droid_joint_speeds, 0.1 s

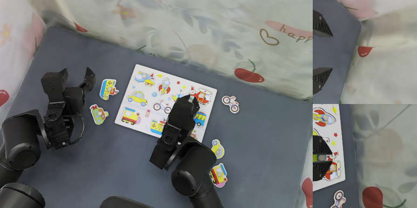R joints -5 -9 39 -121 -50 43 -75, 441 -32 57, 77 -9 -64, -12 -99 0, 12. L joints 24 31 17 -147 75 50 65, 404 331 117, 74 28 -61, 36 -93 0, 63. Camera 173 -3 1015, 23 7 -97, 31 -95 0

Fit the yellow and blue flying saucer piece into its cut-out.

[-0.12, 0.01, 0.12, 0.15, -0.03, -0.07, 0.04, 1.00, 0.00, 0.00, 0.00, 0.00, 0.00, 0.00, 0.00, 0.41]
